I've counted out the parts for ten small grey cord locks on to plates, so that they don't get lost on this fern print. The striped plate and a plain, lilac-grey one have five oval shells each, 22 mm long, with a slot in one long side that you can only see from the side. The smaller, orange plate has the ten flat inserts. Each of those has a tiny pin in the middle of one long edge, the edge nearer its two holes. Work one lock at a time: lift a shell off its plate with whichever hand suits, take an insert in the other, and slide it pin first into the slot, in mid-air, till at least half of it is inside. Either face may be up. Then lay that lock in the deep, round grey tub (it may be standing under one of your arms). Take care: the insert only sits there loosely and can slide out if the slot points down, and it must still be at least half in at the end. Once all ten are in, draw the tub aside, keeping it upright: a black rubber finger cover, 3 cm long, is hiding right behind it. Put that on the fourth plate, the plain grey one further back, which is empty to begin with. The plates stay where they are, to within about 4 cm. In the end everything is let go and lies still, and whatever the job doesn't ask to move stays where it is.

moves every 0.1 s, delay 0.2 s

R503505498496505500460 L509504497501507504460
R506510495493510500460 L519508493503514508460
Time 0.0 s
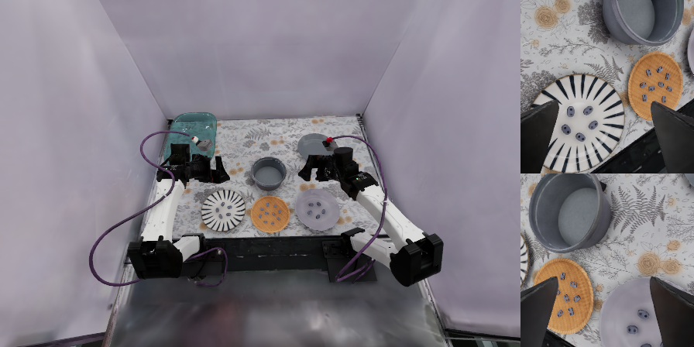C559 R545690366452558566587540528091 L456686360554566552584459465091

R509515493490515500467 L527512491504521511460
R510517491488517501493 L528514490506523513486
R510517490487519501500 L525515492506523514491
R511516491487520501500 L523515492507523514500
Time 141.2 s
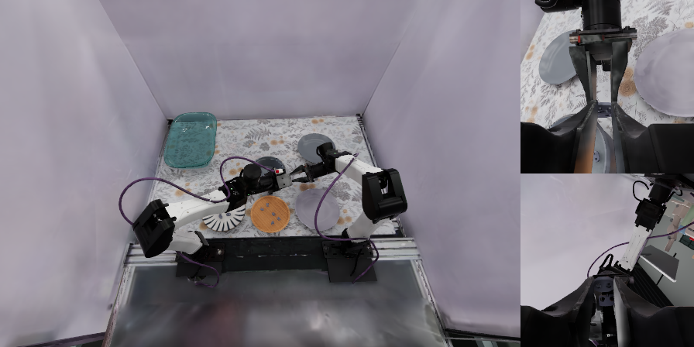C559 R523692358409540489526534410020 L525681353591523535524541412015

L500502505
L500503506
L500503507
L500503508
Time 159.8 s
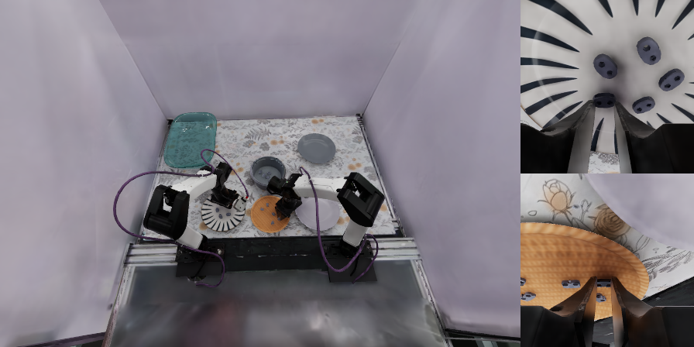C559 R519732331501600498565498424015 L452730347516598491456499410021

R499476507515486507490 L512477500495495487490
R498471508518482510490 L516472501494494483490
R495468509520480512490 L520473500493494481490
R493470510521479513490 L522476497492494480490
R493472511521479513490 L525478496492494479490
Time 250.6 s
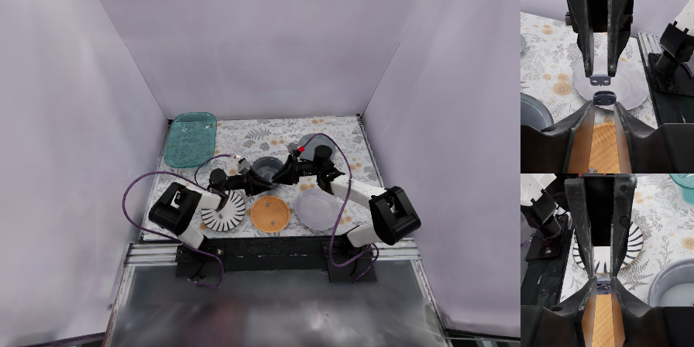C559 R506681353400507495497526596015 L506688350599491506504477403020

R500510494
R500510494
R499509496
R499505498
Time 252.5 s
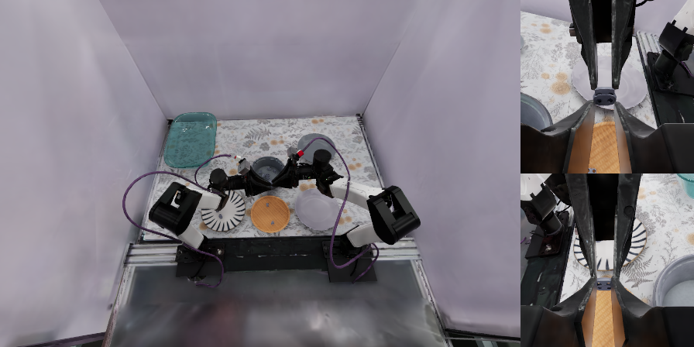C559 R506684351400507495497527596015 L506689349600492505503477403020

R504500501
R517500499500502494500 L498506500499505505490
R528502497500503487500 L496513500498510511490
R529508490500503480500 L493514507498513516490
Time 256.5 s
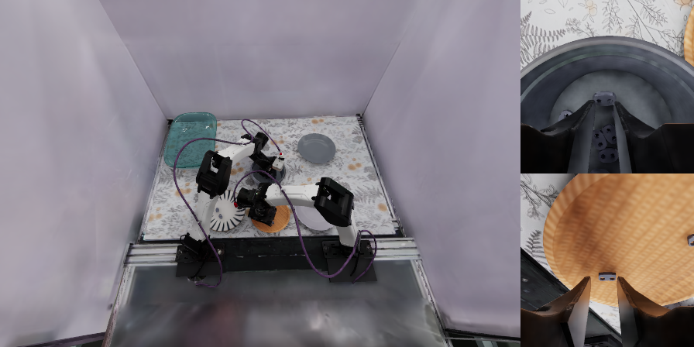C559 R504730325498600500538501592027 L514726379568566468454505411020

R497491504 L498506486492502501490
R499494503 L498506486492501501490
R501497502 L498506486492501501490
R501498502 L499503489494501500490
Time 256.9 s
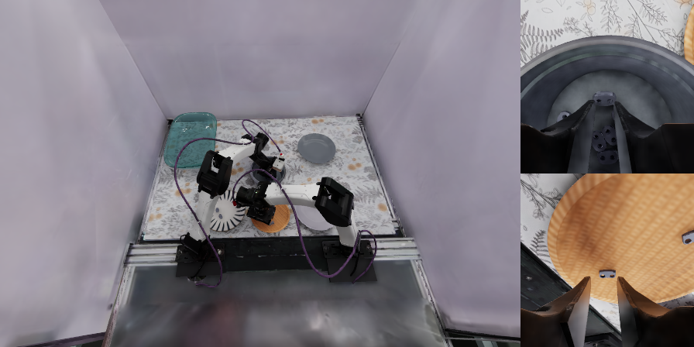C559 R503728326497600501539500592027 L514726379567567468454504412020

L500500492496501499490
L502498495498500498490
L502498498
L502498499
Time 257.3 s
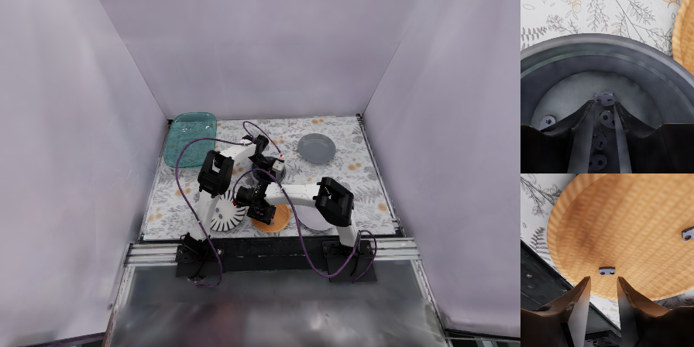C559 R504728326498600501539500592027 L513728376565566463453498412020

hold
hold
hold
hold
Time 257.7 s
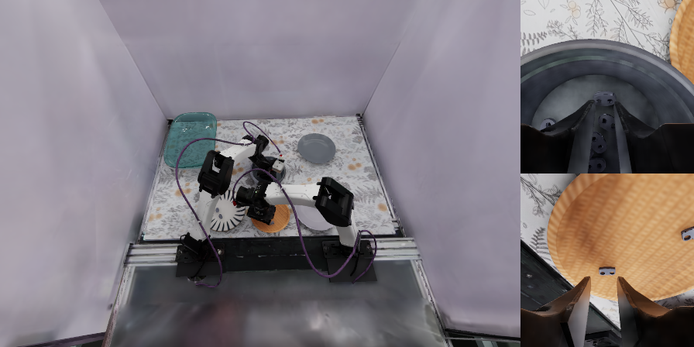C559 R504728326498600501539500592027 L513728375566565463453498412020

L500498501
L500497502
L500497501
L500497501
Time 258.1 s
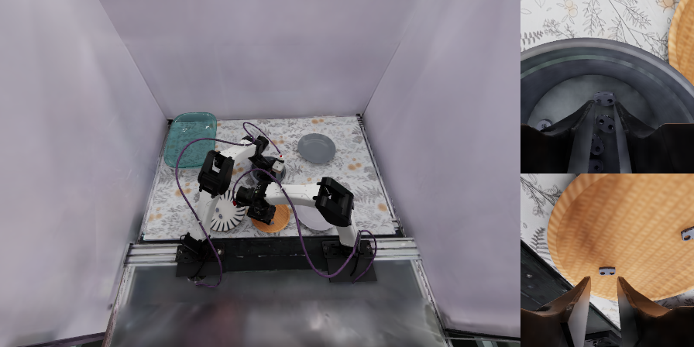C559 R504728326498600501539500592027 L513728375566565462453497412020

R499502502 L500497501500500500514
R499504504500499500500 L500497501500500500509
R500504503 L500496501500500500508
R500505503 L500495502
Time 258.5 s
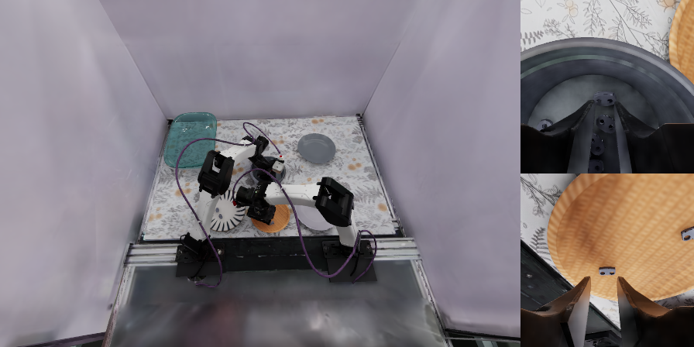C559 R504728326498600501539500592027 L513728375566565462453498412026

R500506503 L497488500499500501500
R501506503 L494481498498500502500
R501507503499499499500 L491470500498498504500
R502507502 L488463502499497506500
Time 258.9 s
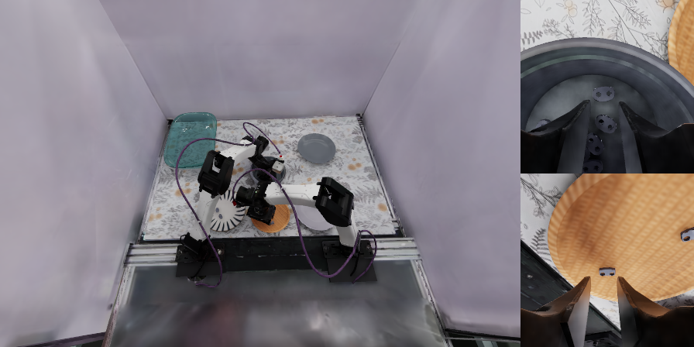C559 R503728326497600501539500592027 L513728374566565462453497412029

R502507502 L481457506501496508500
R502508502 L472455511503494509500
R502508502499499498500 L469465510503494510500
R502508502 L460472511504493511500
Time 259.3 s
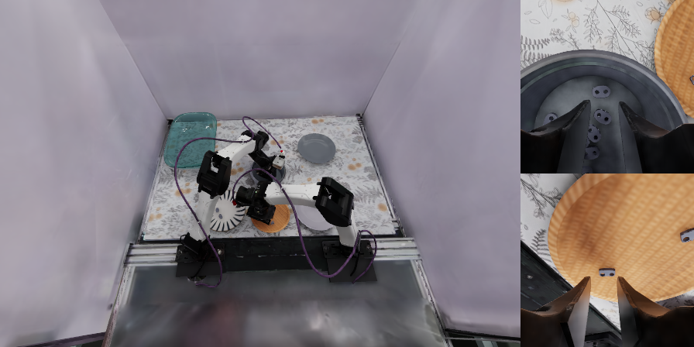C559 R503728326497600501539500592027 L512719374565566462453495412029

R502507501 L455478510504492511500
R501504500 L452479510505492511500
L447482508505492511500
L443489504504493512500
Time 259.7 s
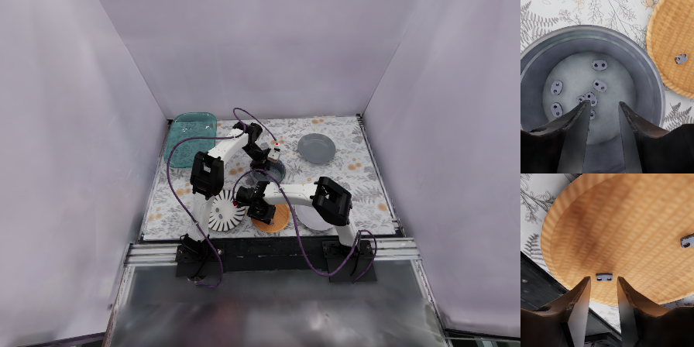C559 R504730326499600500539500592027 L504709378564570468459496409029

R501501498500500499500 L441497500503494512500
R502502498 L452502499502496511500
R502502498 L452505497503496511500
R502502498 L452507495503497511500
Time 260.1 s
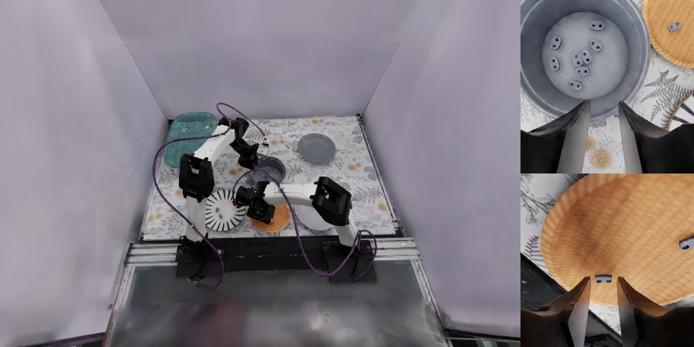C559 R503730327498600501538500592027 L490704379562575477468497405029

R502503498 L446508493503496511500
R502503498 L454506499504497509500
R503505498499500497500 L454508498505497510500
R503507498499500497500 L454511495505497511500
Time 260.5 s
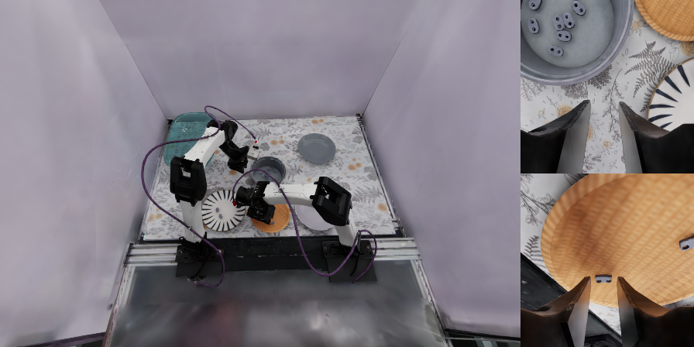C559 R503730327498600501538500592027 L479704377558579480473495404029

R504508498499500496500 L450513491504496512500
R503505498 L447512491505495512500
R502501499 L447512490506495512500
R501500499 L452513490505496512500
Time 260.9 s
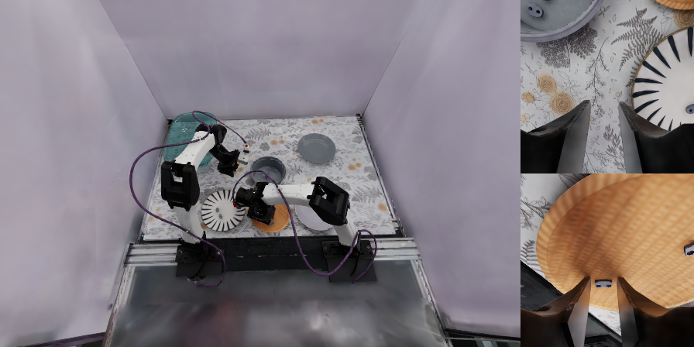C559 R504732326501600500538500592027 L466706373553583485480495402029

L454513487505496513500
L454514485506496513500
L460514485505497512500
L460513482505496513500
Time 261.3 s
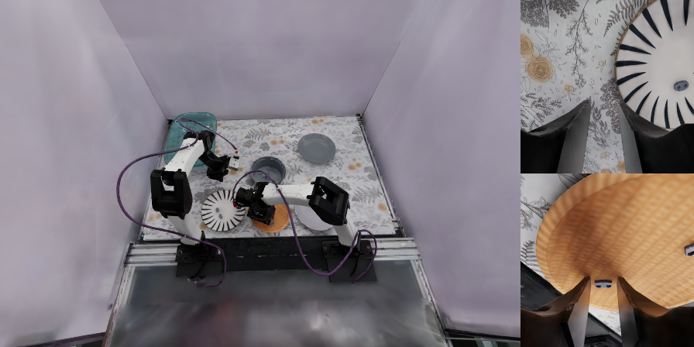C559 R504732326501600500538500592027 L454709368548587491487497401029

L460513481505495514500
L465514483503496512500
L465513479503494513500
L465514477504494513500
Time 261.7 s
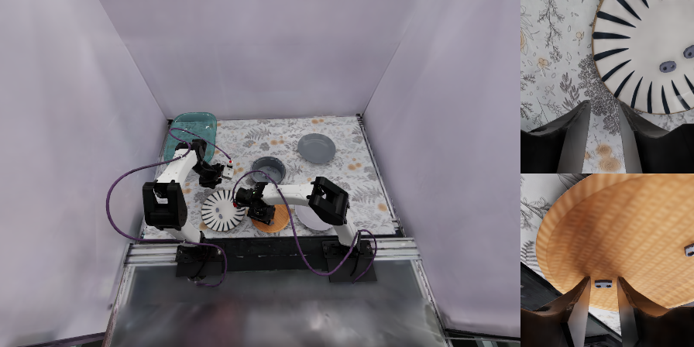C559 R504732326501600499538500592027 L445711360541591497493500400029

L470514479503495512500
L471512480503494511500
L474512484502493511500
L474515481501493510500
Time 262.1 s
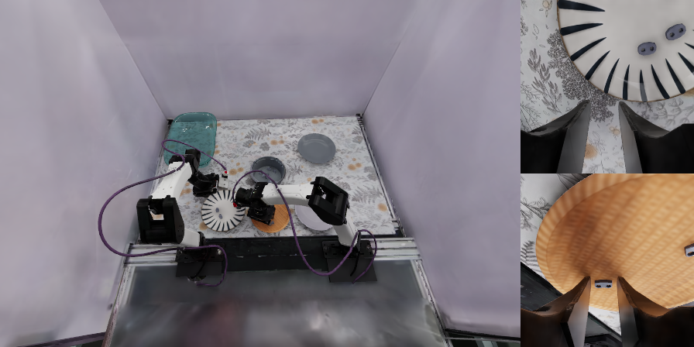C559 R504732326501600499538500592027 L438714352535594502498503400029

L478512485500493509500
L480510489500494508500
L483510491499495508500
L483512490498495507500
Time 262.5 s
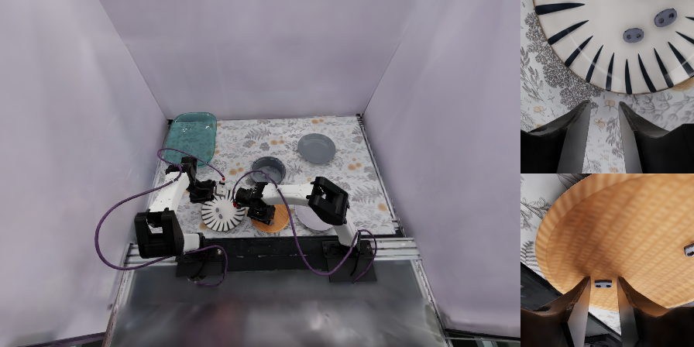C559 R504732326501600499538500592027 L434716347530595506502506400029

L484511490498495507500
L484510491498495507500
L485509492498495507500
L485509492498495506500
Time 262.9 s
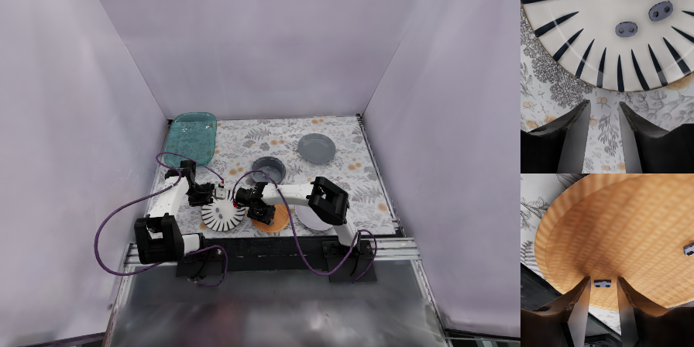C559 R504732327502600500538500592027 L432718344527596508505507400029

L485509493498495506500
L487508494498496506500
L488506496498497505500
L489505498498497505500
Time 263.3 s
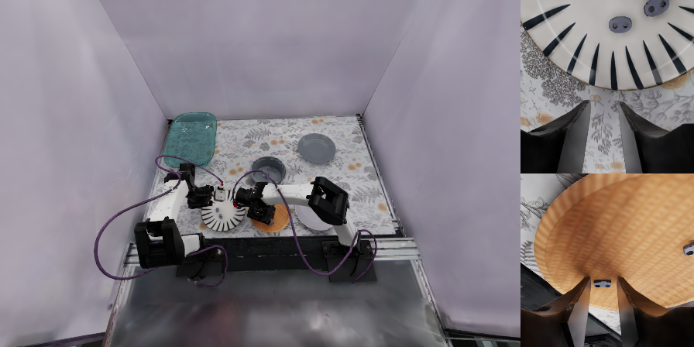C559 R504732327502600500538500592027 L431719342526596509507507401029

L489505498497498505500
L490505498497498505500
L490505498497498505500
L491505498497498504500
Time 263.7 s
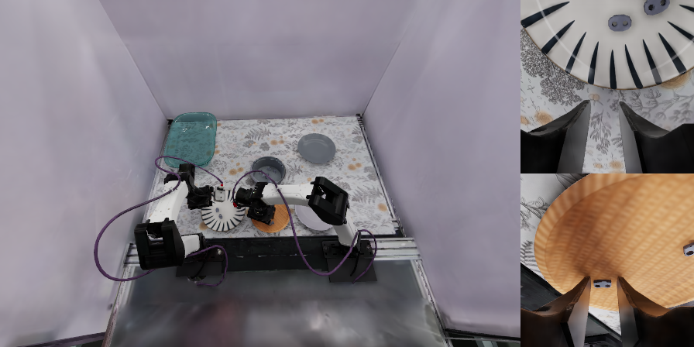C559 R504732327502600500538500592027 L431719342525596510508508401029

L494505498498498503500
L496504498
L499502499
hold
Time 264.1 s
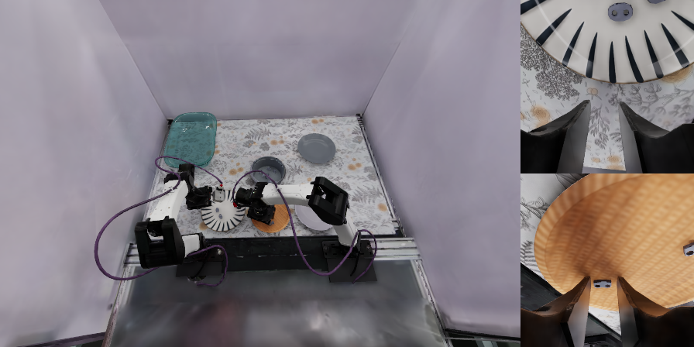C559 R504732327502600500539500592027 L429720342522597508509507401029

hold
hold
R500501500499500500474
R500501500499500500474
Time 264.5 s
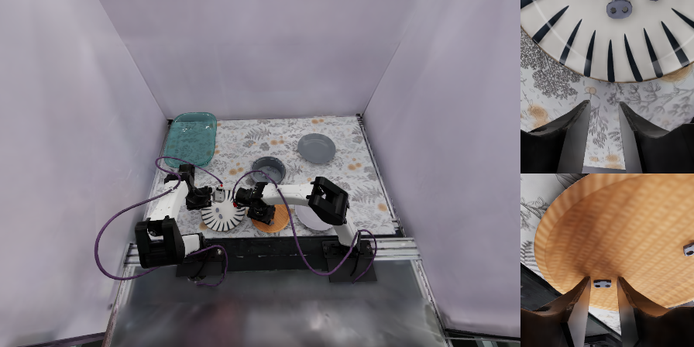C559 R504732327502600500539500592027 L428720341521598508510506401029

R500501499499500500484
R500500498499500501487
R500500498499500501487
R500501499499500501487
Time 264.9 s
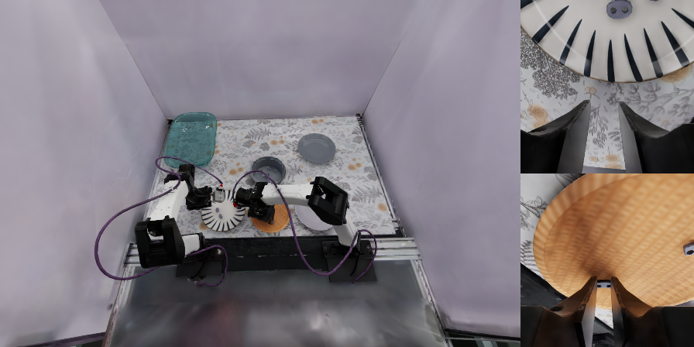C559 R504732327502600500539499592015 L428720341521598508510506401029

R501488501500499507490
R502475503500498514490
R504465507501498521490 L501492500502501498500
R504456511501497528490 L502485500504501498500
R499453516502496532490 L508485501507501497500
R498456516503494533490 L515487502509501496500
R497463515503493531490 L528496503510501496500
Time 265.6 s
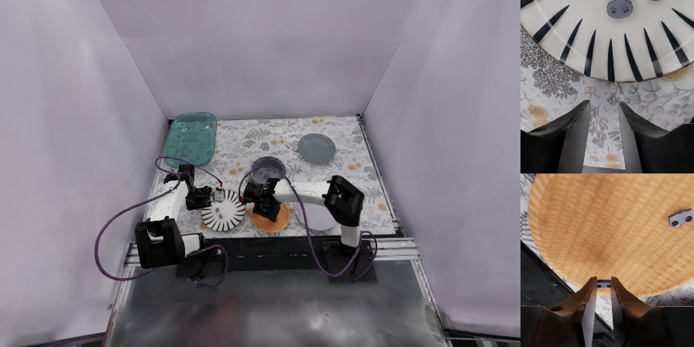C559 R508725328488599500540505592015 L428720341521597509510507401029

R497467513502493530490 L539508500507501496500
R495472510502493525490 L537513499505499496500
R495470511503492527490 L535513503502497497500
R496466512503492529490 L533511507501495499500
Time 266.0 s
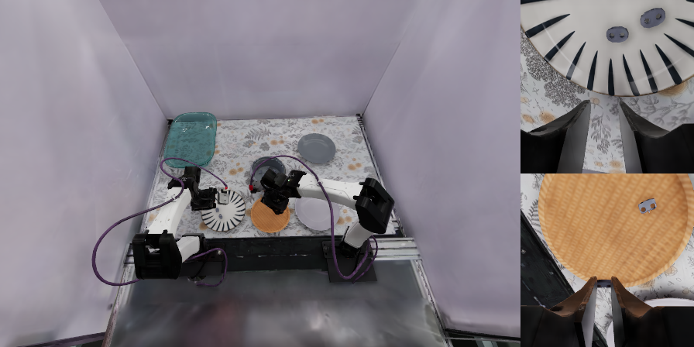C559 R510716333466594501537512592015 L434719341523596515507514401029

R500462514504492532490 L524511507498495501500
R499457516505492534490 L514513505496495503500
R498456514506491535490 L502510505496494503500
R497457512506490535490 L499507506497496503500
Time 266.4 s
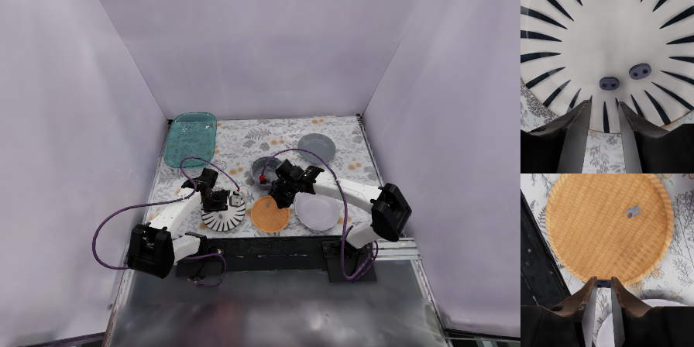C559 R513709338445583501533521592015 L446724340525596512505511401029

R498457512506489535490 L500504506499498502500
R498456512506489535490 L501501507500499502500
R498454511507489536490 L501498508
R499453509508489536490 L501496508
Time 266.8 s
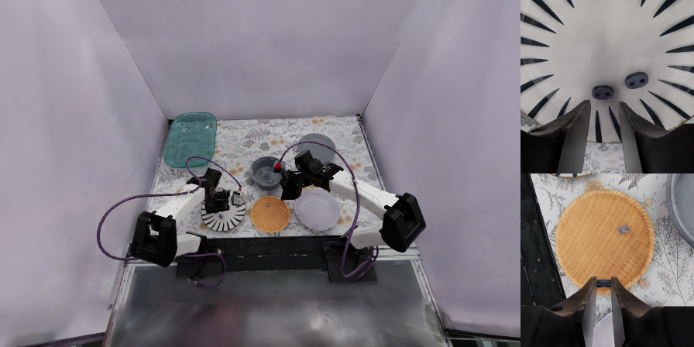C559 R515701343427568501527527592015 L446727339522597506509504401029

R500453507509489534490 L501495509503500501500
R500454505509489532490 L501495509504500501500
R499458503509490528490 L501495509504500501500
R498466498507491521490 L501495508503500500500
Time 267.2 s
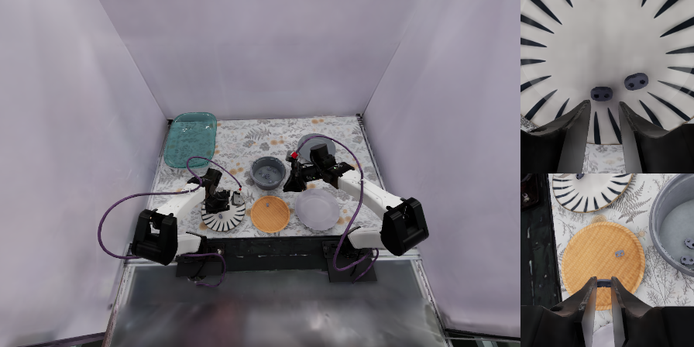C559 R517692350410543501516532593015 L446728339521598505510503401029

R499469497507492518490 L501496506
R500472497506493516490 L501497504
R503476498506494514490
R503477497505495513490
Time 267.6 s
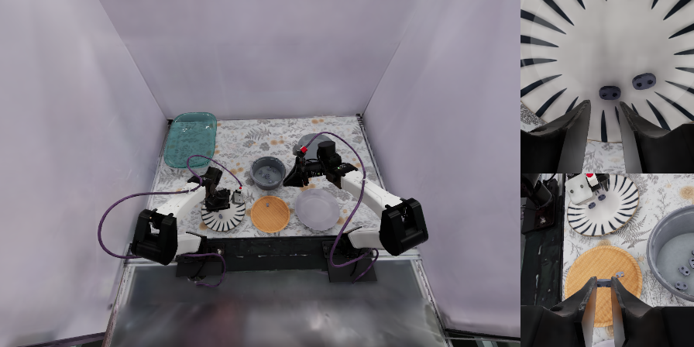C559 R517685352404526498507532595015 L446727341521597508510506401029

R503478497505495513490
R504480497505495512490
R504481498505495511490
R503483497505495509490
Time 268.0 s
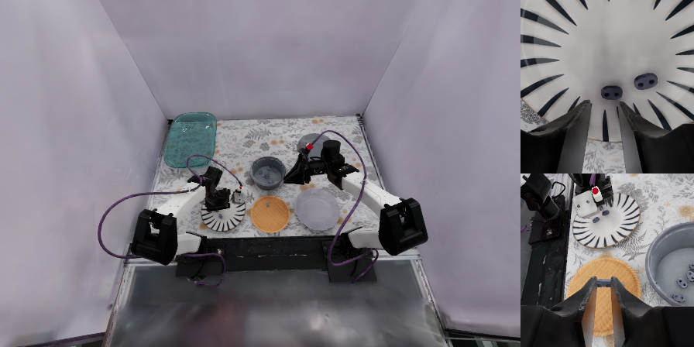C559 R518682353402518498504532595015 L446727342521597508510506401029

R502488495504496506490
R502493494503496504490
R502495495503497503490
R502497495503497502490
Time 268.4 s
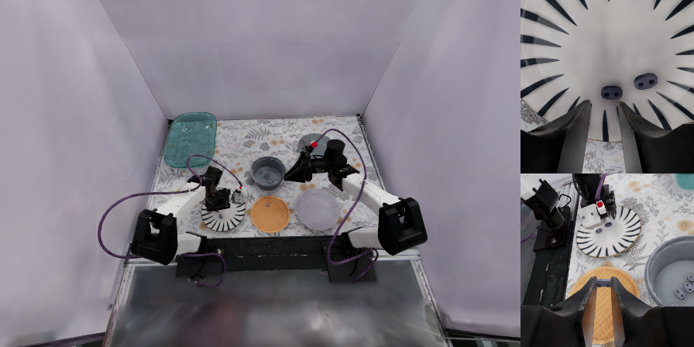C559 R518678354401510497500530595015 L446727342521597508510506401029

R503498495503498502490
R503498496502498502490
R502498497
R501496498
